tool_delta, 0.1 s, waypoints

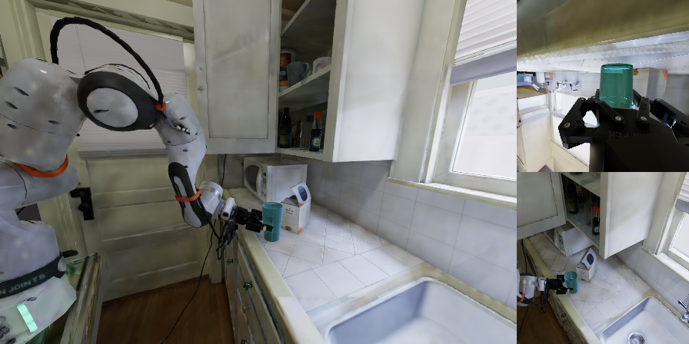R 59 343 625, 97 23 -11, 11 2 99, 73. Camera 415, 0 19 98, 100 -1 0

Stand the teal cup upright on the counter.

R504502500497499501515
